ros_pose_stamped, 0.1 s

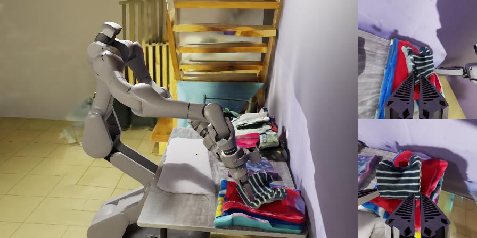R 505 -439 95, 37 18 -91, 31 -95 -7, 15. L 469 -290 97, 59 -59 -55, -22 -77 59, 16. Base. Camera 379 -1748 892, -11 93 -34, 99 12 0
right_pose: {position: {x: 0.5046, y: -0.4388, z: 0.0955}, orientation: {x: -0.967, y: -0.146, z: -0.200, w: 0.065}}
right_gripper: {position: 0.0151}
left_pose: {position: {x: 0.4688, y: -0.2903, z: 0.0968}, orientation: {x: 0.881, y: 0.004, z: 0.334, w: 0.336}}
left_gripper: {position: 0.0156}
base: {forward: 0.0000, left: 0.0000, turn_left: 0.000}

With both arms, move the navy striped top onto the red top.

right_pose: {position: {x: 0.5041, y: -0.4301, z: 0.0945}, orientation: {x: -0.966, y: -0.147, z: -0.199, w: 0.075}}
right_gripper: {position: 0.0376}
left_pose: {position: {x: 0.4637, y: -0.2982, z: 0.0998}, orientation: {x: 0.878, y: 0.002, z: 0.332, w: 0.345}}
left_gripper: {position: 0.0382}
base: {forward: 0.0000, left: -0.0001, turn_left: 0.000}
